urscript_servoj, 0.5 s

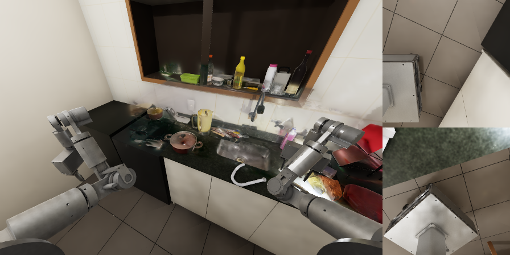R joints 145 -83 -55 -109 -66 143 -27, 476 -538 212, -7 -2 -100, -68 -73 6, 96. L joints 25 98 -115 -100 69 143 -39, 479 534 231, 0 2 -100, 100 -2 0, 96. Torso joints 184. Base. Head 0 36. Camera 57 0 805, 81 0 -58, 0 -100 0
servoj([2.5230, -1.4460, -0.9593, -1.9081, -1.1565, 2.5023, -0.4653]) # right
rq_move(0) # right
servoj([0.4320, 1.7159, -1.9996, -1.7459, 1.2034, 2.4981, -0.6852]) # left
rq_move(0) # left
set_torso([0.184])
set_base([0.000, 0.000, 0.0000])
set_head([0.0000, 0.6201])

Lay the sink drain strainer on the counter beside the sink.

set_base([0.019, 0.016, 0.0450])
